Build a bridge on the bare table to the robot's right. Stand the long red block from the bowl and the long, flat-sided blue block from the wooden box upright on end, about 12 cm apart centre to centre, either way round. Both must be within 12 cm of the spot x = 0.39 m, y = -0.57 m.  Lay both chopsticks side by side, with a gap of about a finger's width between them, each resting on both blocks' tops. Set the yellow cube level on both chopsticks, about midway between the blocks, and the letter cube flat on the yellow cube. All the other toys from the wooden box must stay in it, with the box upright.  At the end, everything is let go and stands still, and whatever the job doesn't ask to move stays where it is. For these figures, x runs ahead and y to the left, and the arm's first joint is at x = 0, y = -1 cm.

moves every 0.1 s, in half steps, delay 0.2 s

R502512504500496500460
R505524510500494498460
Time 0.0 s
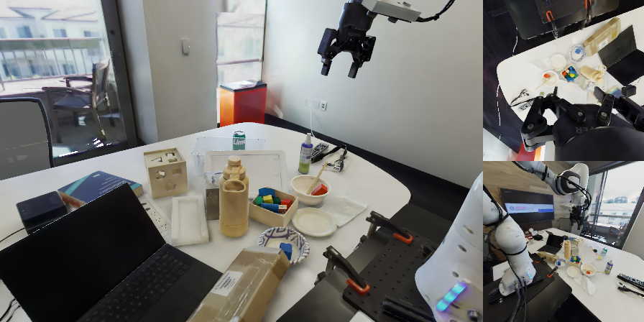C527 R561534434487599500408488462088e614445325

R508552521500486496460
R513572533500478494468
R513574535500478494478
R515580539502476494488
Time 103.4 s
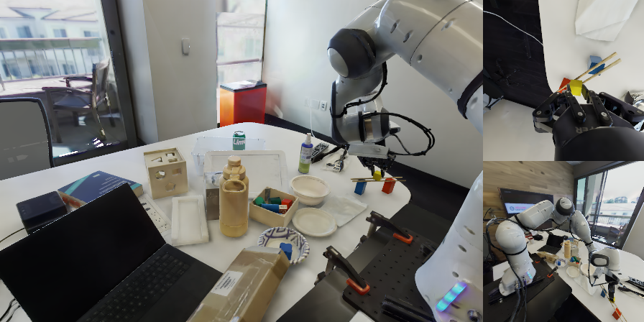C527 R640635487537593503430526567032e569503408

R498498500500500500520
R500496500500500500511
R500496502
R500496500
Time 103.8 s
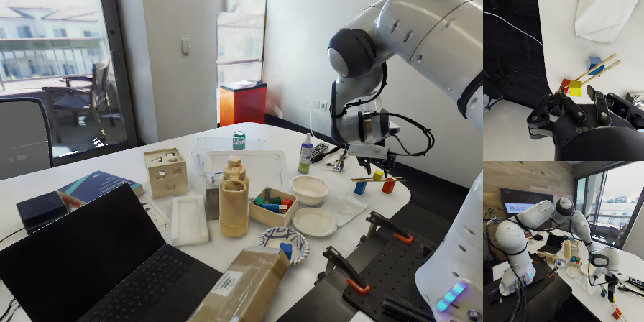C527 R640635487536593502430526567059e569503408

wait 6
R502496500
R502492500
R502480500
R502470498
R502446496
R498426494
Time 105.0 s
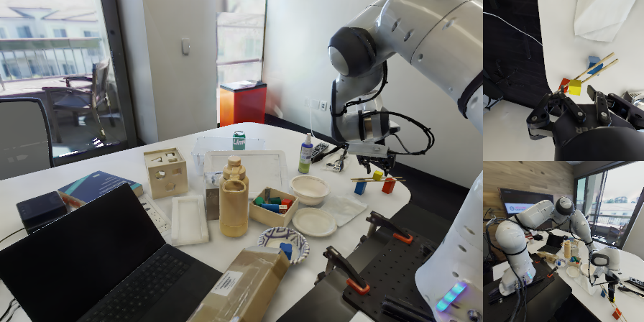C527 R640634487536593503431525567060e569502407

R477414484498496500482
R456412475496494502482
R431432463494490504485
R414454456494488506495
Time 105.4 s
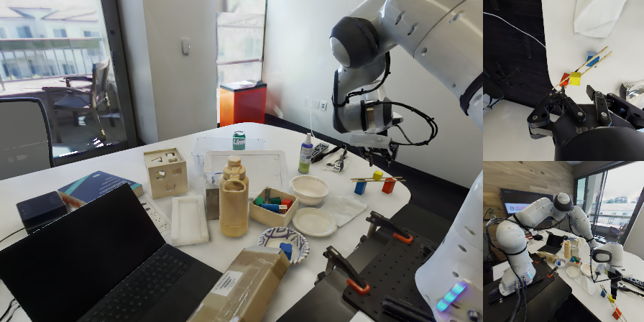C527 R639625489535594503431524568052e568497405

R416472454494488506500
R416482454494488506500
R416488454492488507500
R412490457493486509500
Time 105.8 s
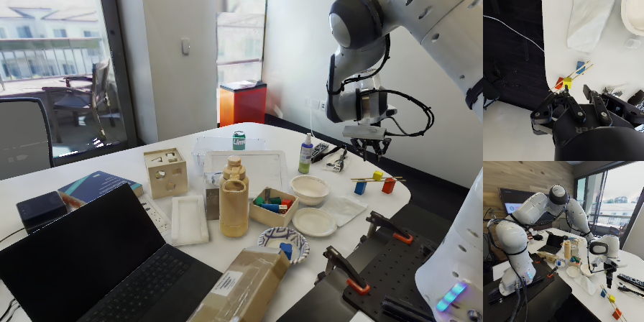C527 R627618485531595503427522564042e565488399

R437492467494490504500
R435492469496490506500
R431492467496490506500
R419494464497488508500
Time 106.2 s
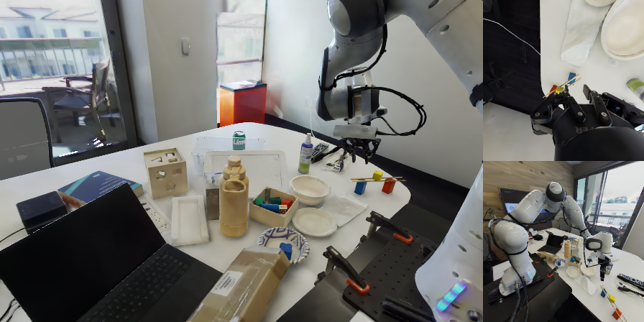C527 R615617480526596502423520560042e562483394

R437492469496490504500
R433492469496490506500
R431492467496490506500e502468472
R421494464495488508500
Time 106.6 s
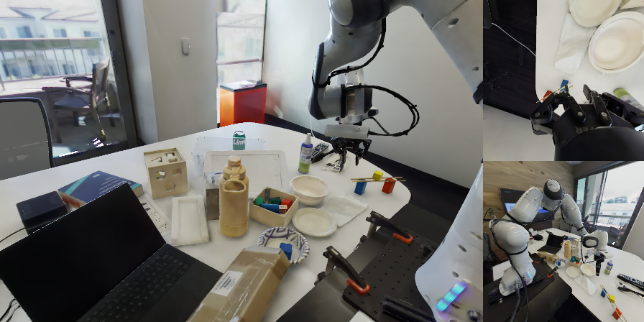C527 R604617477522598501419518556042e560480390

R442492470496492504500
R437492469496492504500
R433494467496492506500
R421496462496490506500
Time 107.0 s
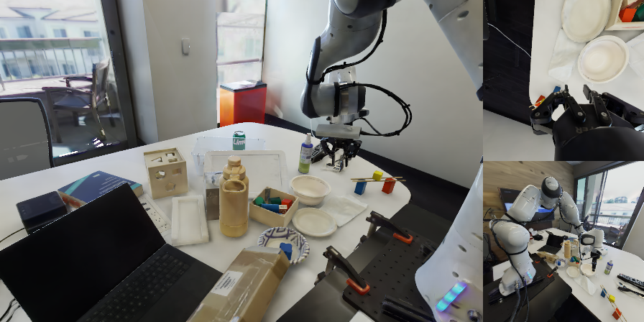C527 R593617474517598500415515551042e560477387

R442496470496494504500
R439498467496492504500
R435502465494492506500
R425506460495492508500
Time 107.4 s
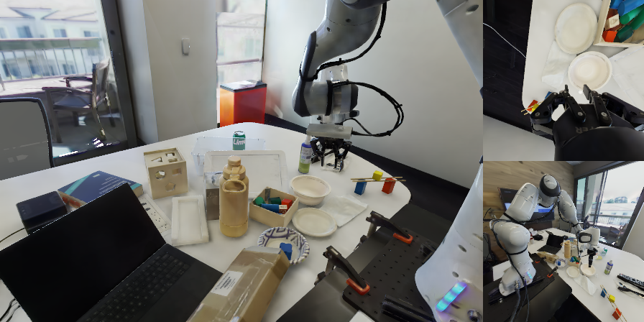C527 R582617470514599499413513547042e559474385

R445504468496494504500
R443508466496494506500
R437512463494492506500
R425516458493490511500
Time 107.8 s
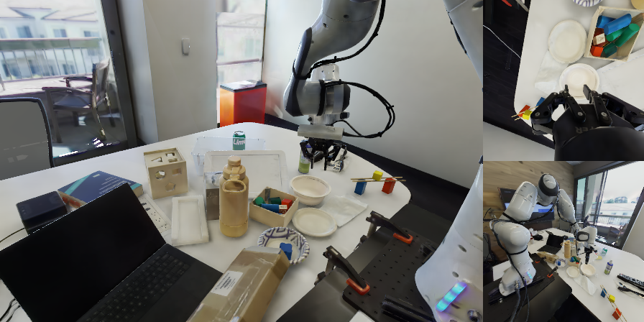C527 R571617466509600496410510542042e559473382

R443512466495494508500
R443514466495494508500
R439516465493492509500
R427518461493490511500
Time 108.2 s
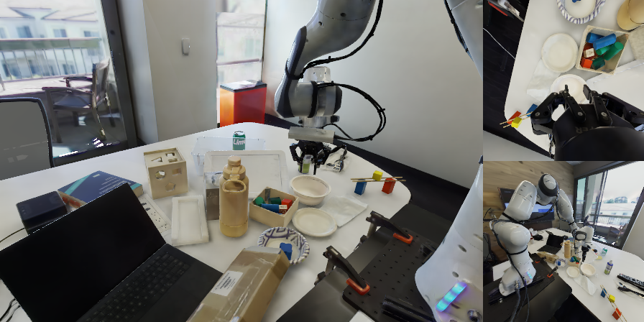C527 R560619461505600494407507537042e558472381

R444514472495492508500
R444526474495492508500
R446534474495494508500
R444540474494494506500
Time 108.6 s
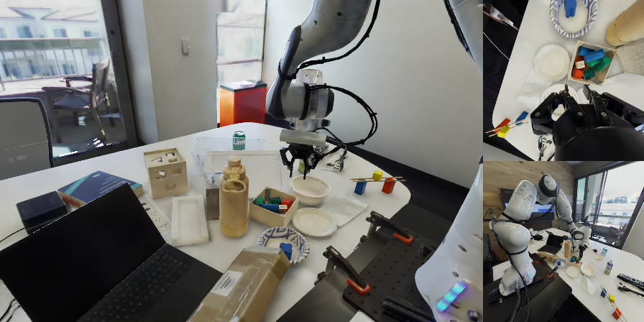C527 R550621456500600490405504532042e558472380

R458550481496496504500
R473558490496496502500e486538525
R488562499e486542531
R496560506
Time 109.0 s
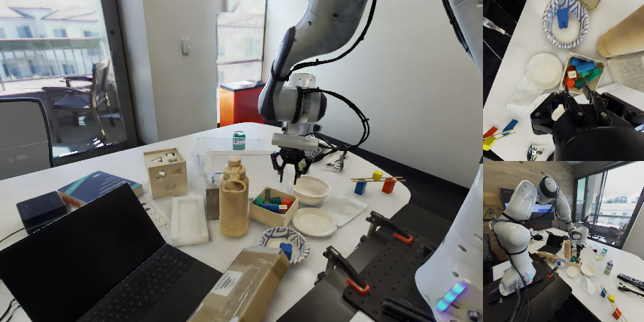C527 R541623450496599487404500528042e557473380

R501556510
R501548512
R501546512
R503544512
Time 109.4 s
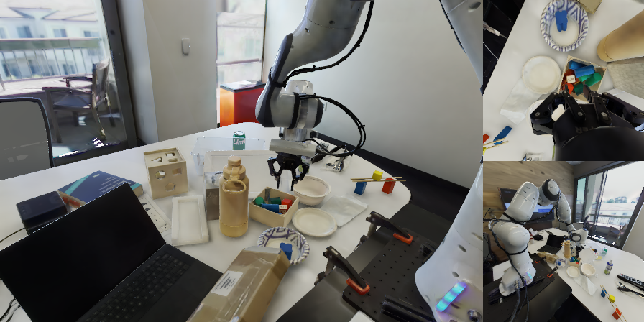C527 R540628448495599484404500527042e557475383

R505546512
R507548512
R507544512
R507540514
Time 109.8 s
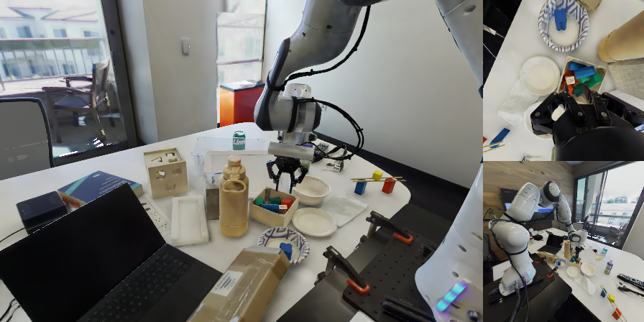C527 R539631448495599484404500527042e556477384

R507534514
R507530514
R507528514
R507528514
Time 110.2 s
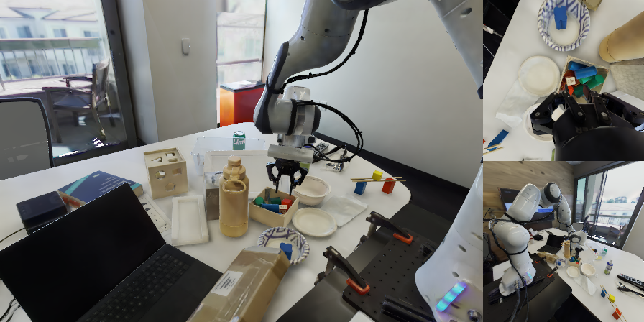C527 R539632448495599484404500527042e555478385

R507526510
R505520508
R502512504
hold
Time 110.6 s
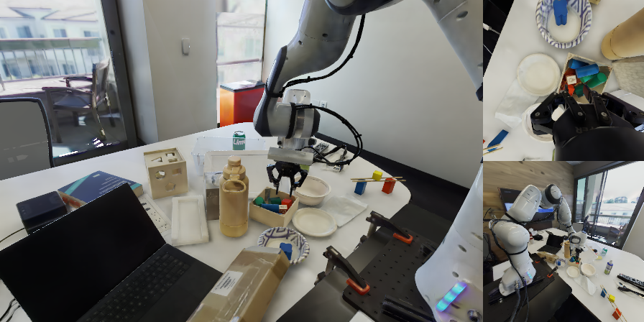C527 R539634449496599486404500528042e554480385

R498496502
R498492500
R500494498
R502494496
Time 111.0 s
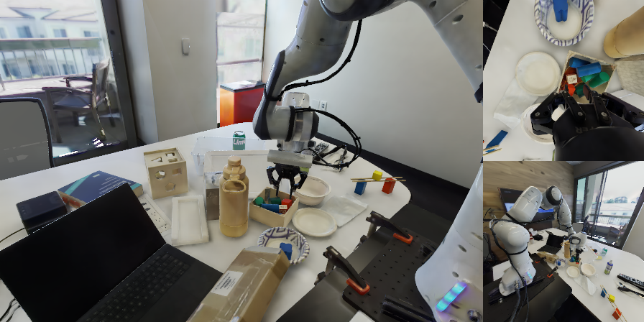C527 R540637450497599487404501528042e553482386

R502494496
R502494496
R502494496
R502494496
R502494496
R502498496500498502500
R502502494498496502500
R503514492498492500500
R503524490498490500500
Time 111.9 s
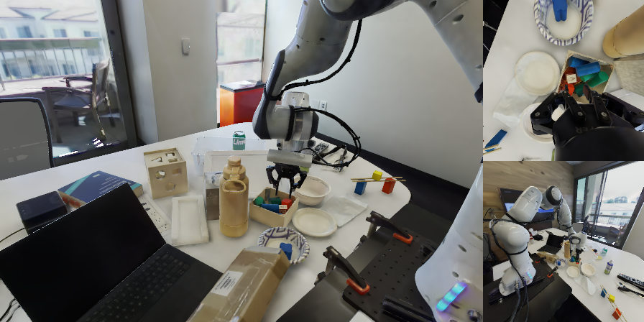C527 R540636450496599487404500527042e553481386

R501532486500488500500
R503542488500488500500
R503544490500492498500
R503546492
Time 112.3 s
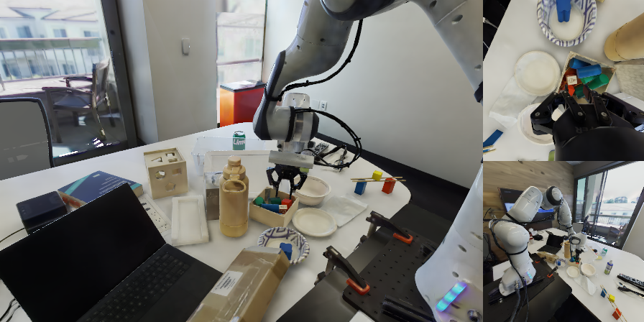C527 R539638449496599486403499523042e554482387

R502538496
R498534500
R498534502
R498532504
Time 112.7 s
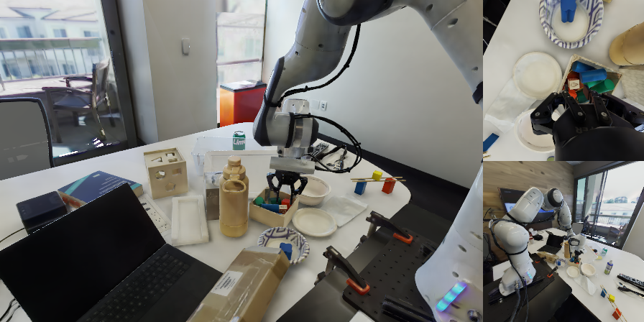C527 R540641447497599485402500520042e553484388

R500534504
R500536504
R502536504
R502534506
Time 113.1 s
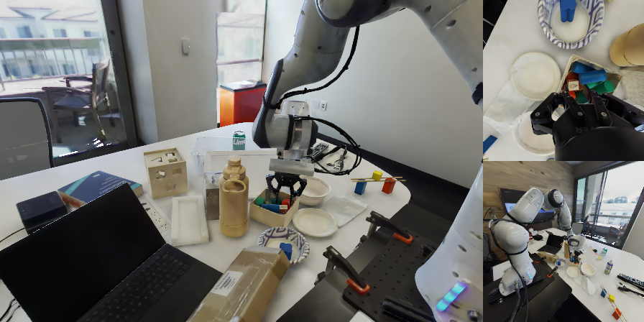C527 R539642446497599485402500520042e553484388

R502530506
R500526506
R498524506
R498522506
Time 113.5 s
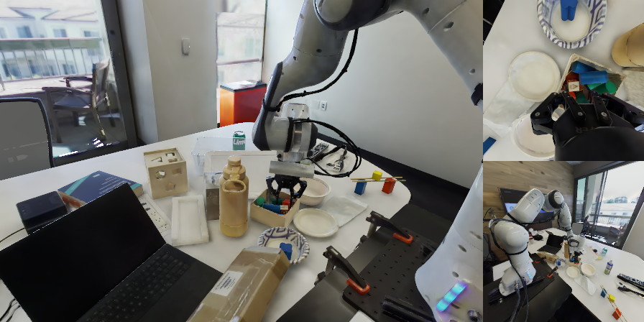C527 R540644446497599485402500520042e553486389

R498522506
R498520506
R498514506
R498508506
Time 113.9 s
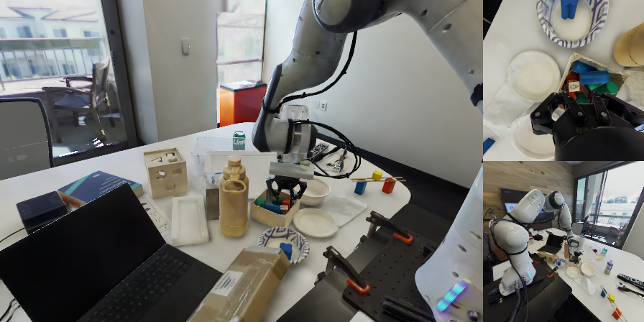C527 R540646446497599485402500520042e552487389

R498500504
R498496502
R498494500
R500494498
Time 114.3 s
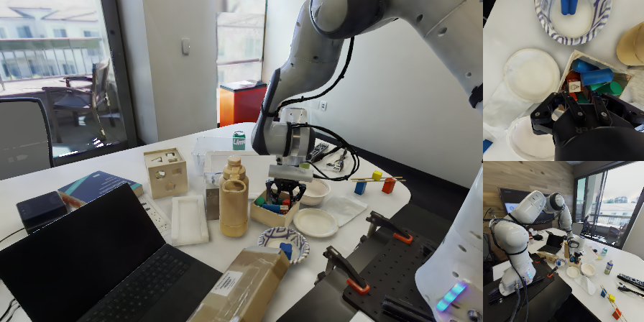C527 R540648447498599486402500520042e552489390

R500496498
R500496498
R500496498
R500496498
R500496498
R500496498
R500496498500500500460
R500496498500500500460
R500496498500500500461
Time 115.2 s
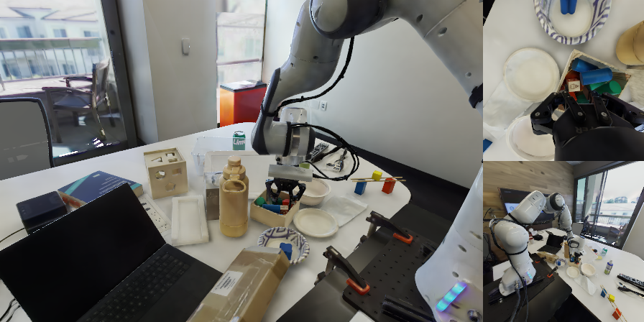C527 R540648447497599486402500520040e552489390

R500496498500500500471
R502496496500500500471
R502496496500500500471
R502498496
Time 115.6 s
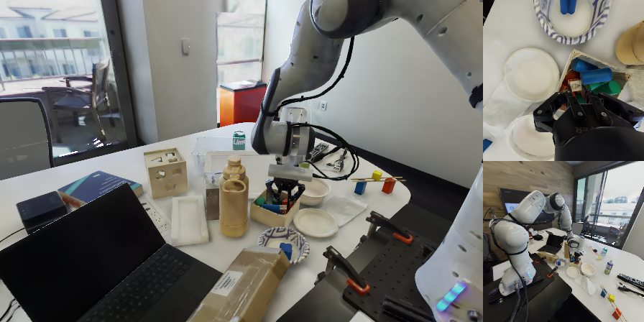C527 R539647447497599486402500520029e552489390

R502498496
R502498496
R502500496
R504494498
R504490500
R508478501
R512466503
R518448503
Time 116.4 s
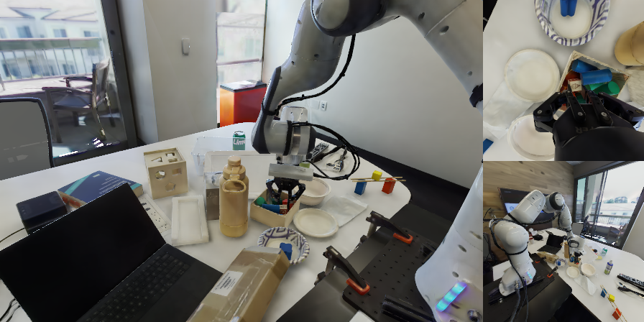C527 R540646447497599486402500520029e552487389

R522436502
R530416502
R536400499
R555394510496506498490
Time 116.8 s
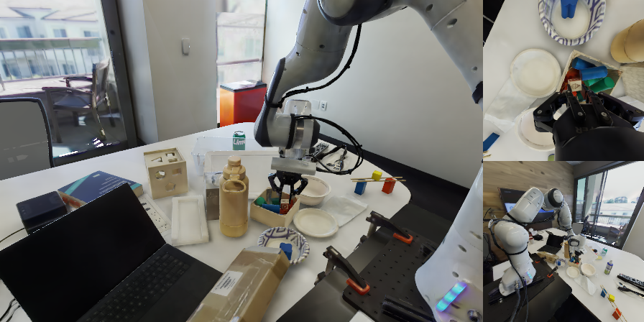C527 R541640448496599488402499521029e554483388

R572394519496512498490
R584418528496520496490
R589442533496524496490
R585462536494526496490
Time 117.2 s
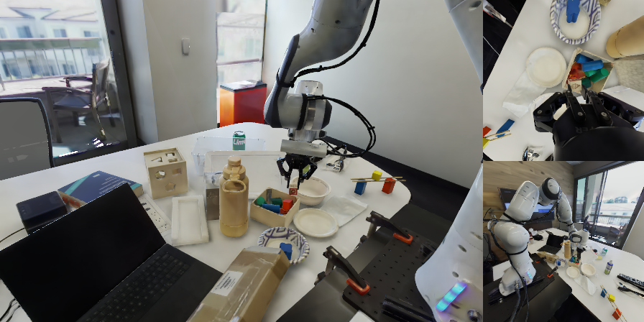C527 R549626452495599489403498524029e560474384

R562480525494520494490
R561484531494520494490
R561484539496522494490
R570480549496526496490
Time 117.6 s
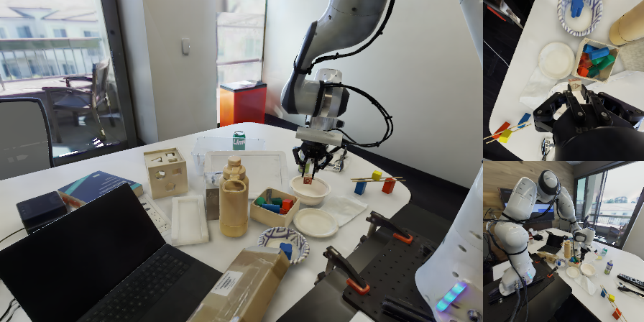C527 R561620457493599489406497534029e565470384

R557482544496522496490
R562484545496520496490
R566484547496520496490
R574484551496522496490
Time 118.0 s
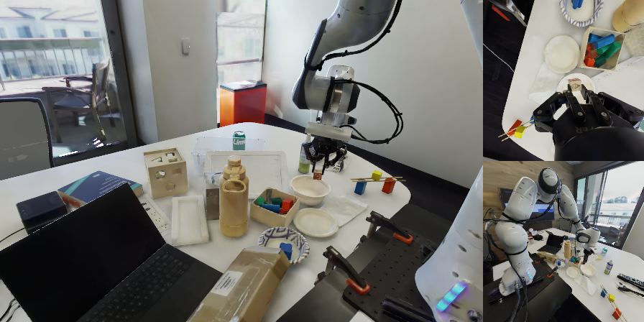C527 R571618461492599489410498543029e568469386

R559488544496518496490
R565492543496516496490
R571496543494514496490
R584498544494516496490
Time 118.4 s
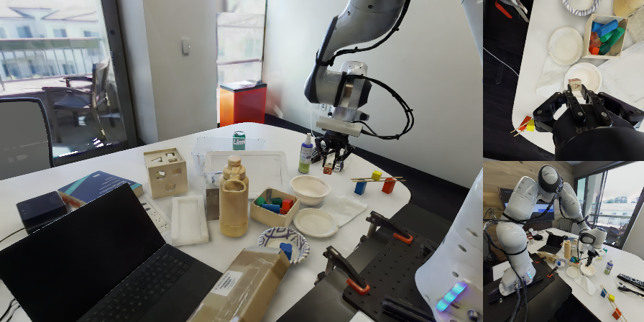C527 R580615466491599490413497550029e572469388

R569500539494512494490
R575502540496510494490
R577504542496508494490e523528536
R588504545496508494490e527530538
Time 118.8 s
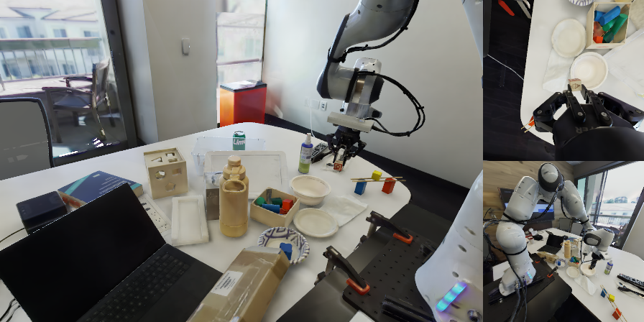C527 R591613470490599491418497557028e576470391

R575506538494506494490
R577506538494506494490
R579506540494506494490
R590504543494506494490
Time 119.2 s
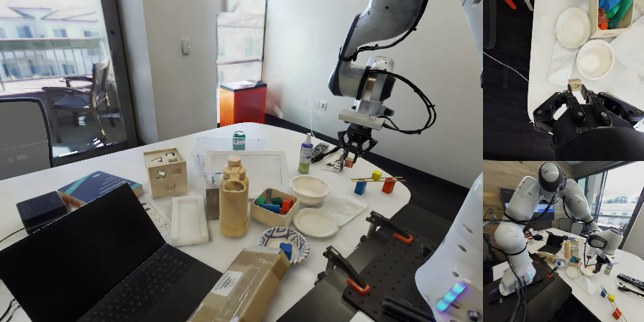C527 R602612474489599492421497562028e581471394

R575506538494504494490
R581504538494504494490
R585504540494506494490
R594504543494506494490
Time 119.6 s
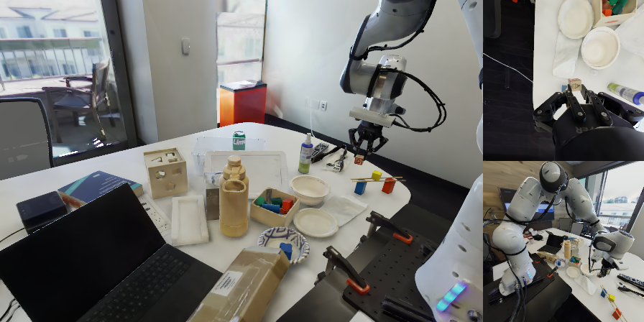C527 R613611478489599493425496566028e585473397

R577506536494504494490
R581516538494504494490
R581524540492504495490
R581528542492504495490
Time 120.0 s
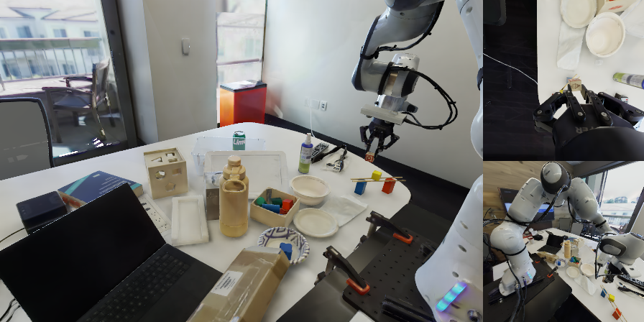C527 R624610481488599493428496569028e589475400

R571540539494504494490
R555548536494502496490
R538552531494500496490
R524550530494498498490
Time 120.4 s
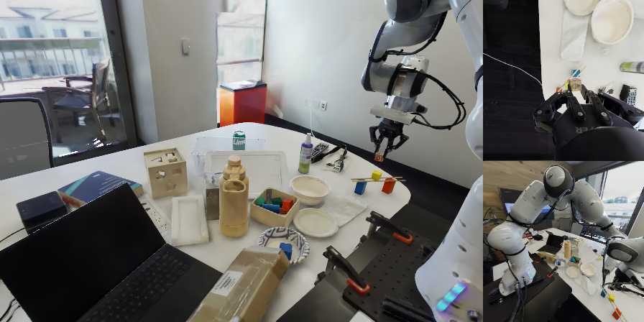C527 R635612485489599493431497572028e593480403

R518544529
R512534525
R510530521
R508530519
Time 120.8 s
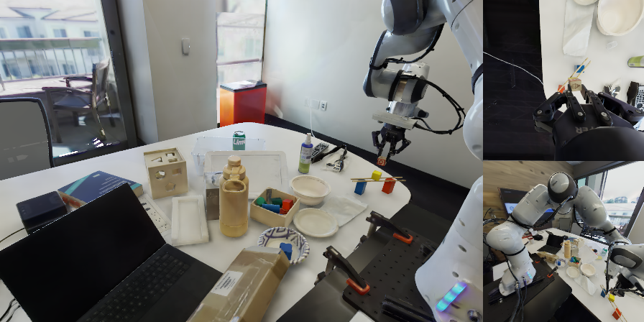C527 R639617486490599492431499573028e595485407

R506530520
R506532520
R505532518
R505528518
